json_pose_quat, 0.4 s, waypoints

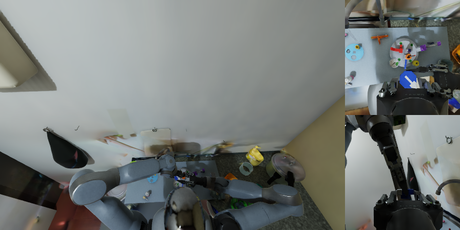R 289 -16 345, 19 98 5, 95 -17 -27, 42. L 290 -9 349, 8 -22 -97, -11 -97 21, 51. Camera -41 38 1313, 70 -3 -72, -5 -100 -1
{"right": {"position": [0.289, -0.016, 0.345], "rotation": [0.532, -0.587, -0.361, -0.491], "gripper": 0.042}, "left": {"position": [0.290, -0.009, 0.349], "rotation": [0.111, 0.991, -0.051, 0.048], "gripper": 0.051}}

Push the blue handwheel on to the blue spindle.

{"right": {"rotation": [0.532, -0.588, -0.361, -0.491], "gripper": 0.028}, "left": {"position": [0.288, -0.002, 0.384], "rotation": [0.119, 0.991, -0.030, 0.044], "gripper": 0.052}}
